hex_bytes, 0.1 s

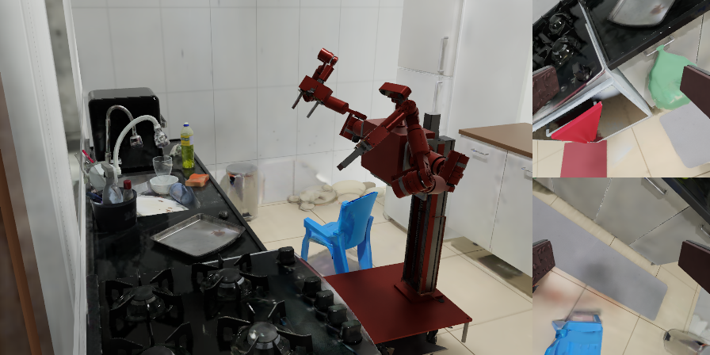R 181 506 2387, -55 81 -20, -72 -34 61, 94. L 262 507 1512, -75 61 -26, 1 41 91, 94. Base. Head 11 39. Camera 785, 0 34 94, 100 0 0

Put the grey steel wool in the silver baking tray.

80080080080080080000180080080080080080000083E7F1800800800
